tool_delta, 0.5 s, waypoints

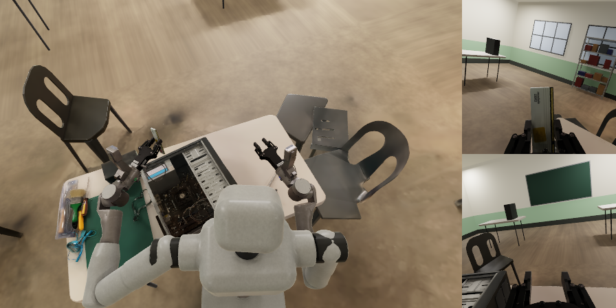R 106 936 636, -57 -8 82, 80 17 57, 41. L -325 865 606, 52 -13 85, 81 -24 -53, 30. Camera 1217, -2 85 53, 100 2 0

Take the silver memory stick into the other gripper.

R508437544513523502494 L486616598483514516487
